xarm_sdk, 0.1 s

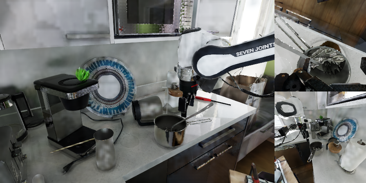R 391 -139 214, -4 -16 -99, 18 97 -17, 87. Camera 321 526 559, 40 -84 -37, -90 -43 -1
arm.set_servo_cartesian([391.2, -138.9, 214.1, -170.2, -0.8, 169.4])
arm.set_gripper_position(847)

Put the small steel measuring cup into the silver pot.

arm.set_servo_cartesian([410.0, -183.0, 238.9, -170.9, 1.6, 167.9])
